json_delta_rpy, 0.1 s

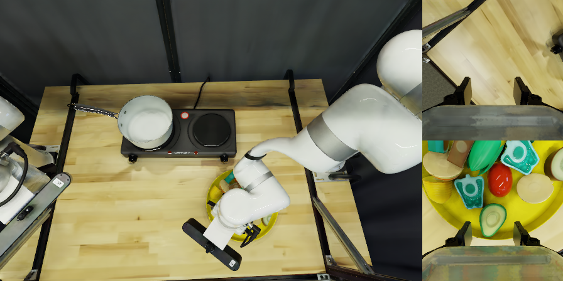R -220 -144 65, 0 0 -100, -63 -77 0, 62. L -171 308 285, 0 0 -100, 80 -60 0, 59. Camera -299 -82 886, 40 -2 -91, -4 -100 1

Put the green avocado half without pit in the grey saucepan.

{"right": {"position": {"x": 0.1, "y": -0.4, "z": -6.3}, "rotation": {"roll": -0.2, "pitch": -0.1, "yaw": 0.0}}, "left": {"grip": 0.67}}
